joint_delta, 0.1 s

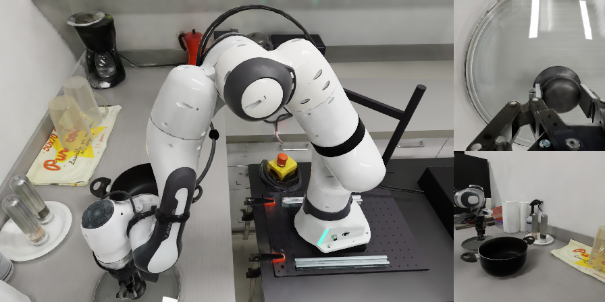R joints 5 35 9 -121 -12 155 27, 541 156 58, -2 2 -100, 2 100 2, 46. Camera 299 528 929, -3 -72 -70, -100 4 0

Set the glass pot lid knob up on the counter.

R523516478507483516523460
